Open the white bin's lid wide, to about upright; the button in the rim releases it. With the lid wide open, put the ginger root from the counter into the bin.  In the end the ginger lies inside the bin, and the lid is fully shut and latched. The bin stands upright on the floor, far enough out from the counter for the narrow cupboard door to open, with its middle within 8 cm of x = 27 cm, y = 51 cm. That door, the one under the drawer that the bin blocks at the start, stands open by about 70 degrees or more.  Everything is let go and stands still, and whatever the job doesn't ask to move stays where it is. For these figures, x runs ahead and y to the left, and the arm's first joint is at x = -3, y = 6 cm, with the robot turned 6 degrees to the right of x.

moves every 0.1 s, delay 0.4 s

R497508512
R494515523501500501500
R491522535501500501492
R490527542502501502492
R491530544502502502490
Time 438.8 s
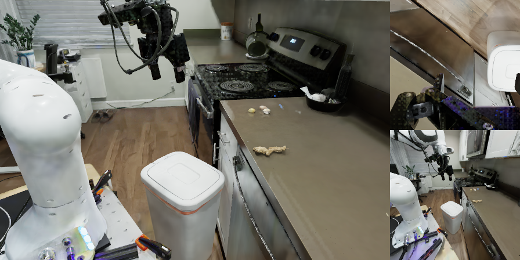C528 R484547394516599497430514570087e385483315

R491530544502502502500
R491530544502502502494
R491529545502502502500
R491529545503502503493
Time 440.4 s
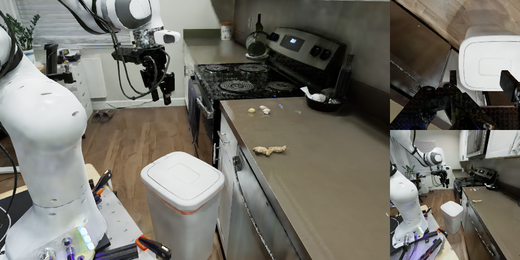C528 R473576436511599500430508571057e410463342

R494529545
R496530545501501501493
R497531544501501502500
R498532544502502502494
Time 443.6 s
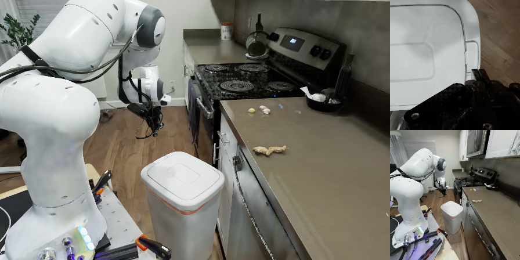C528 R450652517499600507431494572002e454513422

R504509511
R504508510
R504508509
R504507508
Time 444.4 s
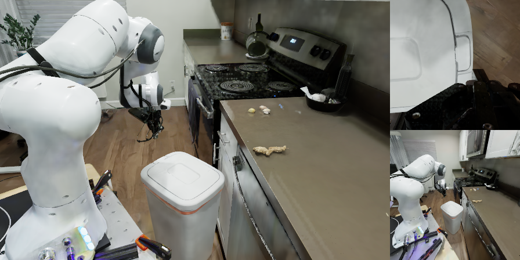C528 R449659525499600508431494573000e452523426

R505499501
R504499500
R502499500
hold
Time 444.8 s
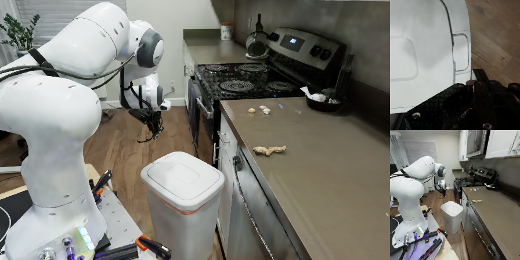C528 R449661526499600508432494573000e452526427

hold
hold
hold
hold
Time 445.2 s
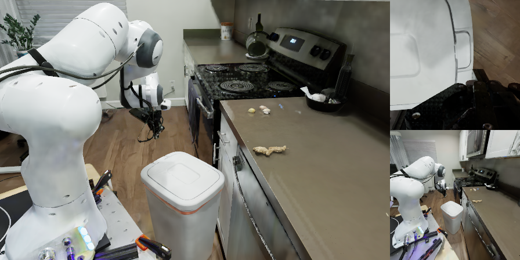C528 R450660527501600507431496573000e451526427

R500513500
R500527500
R500539502
R499546504
R499549507
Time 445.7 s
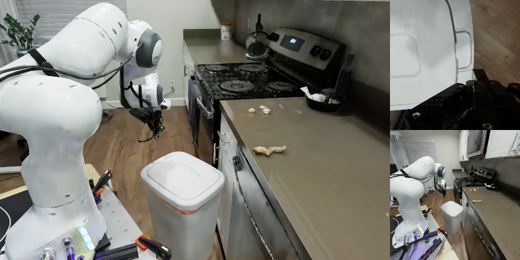C528 R450661527502600507432496573000e451527427

R499548510
R499547512503499501500
R500543513504499501500
R500534513504498501500
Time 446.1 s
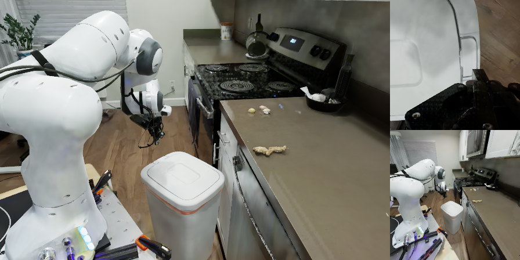C528 R450670525502600504432498573000e450533429

R501529512504498501500
R501524512504498501500
R501521511503498501500
R500517509503498501500
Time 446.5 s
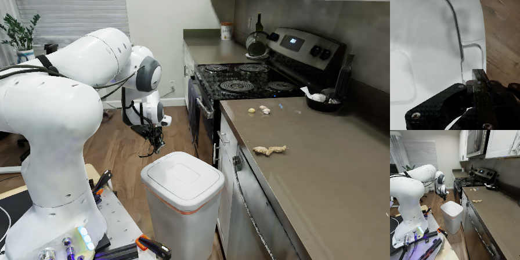C528 R450683525502600504433499574000e448545429

R500515508502498501500
R500513506
R501512505
R501512504
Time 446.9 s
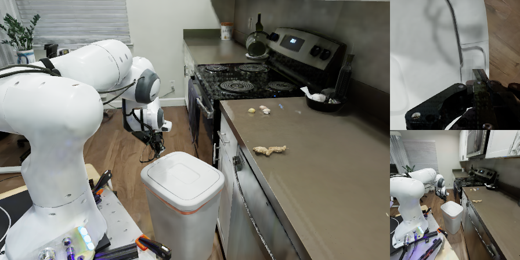C528 R450690526502600505433498574000e447554429

R501511503
R501510502
R501509501
R502508500
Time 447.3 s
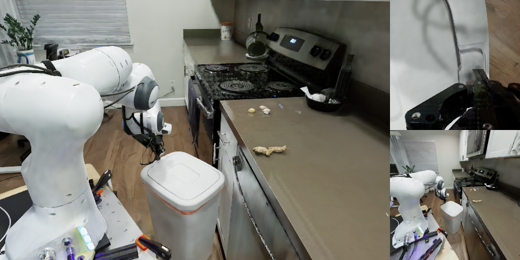C528 R450694527502600506432497574000e446559428

R502507498
R502507497
R502507497
R502507497
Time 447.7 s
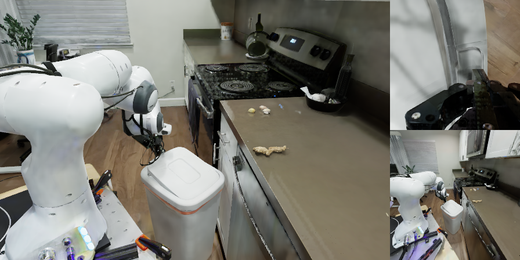C528 R449695528502600507432497574000e445561428

R502506496
R502506496
R502506496
R502506495
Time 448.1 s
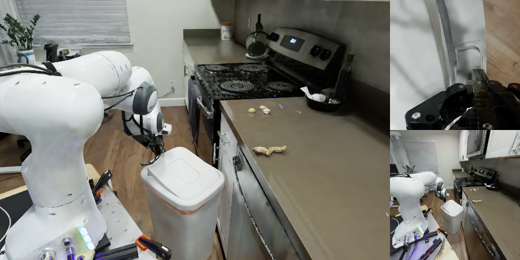C528 R449695529502600507432496573000e445562428

R502506495
R502506495
R502506495
R498483499
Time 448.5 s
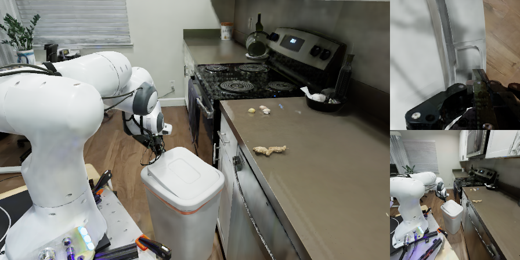C528 R449695529501600507431496573000e445562428

R494460502
R494438502500501501500
R494418500
R496430495499502501514
R505429481498503501500
R513430467497504501500
R524430455497505501496
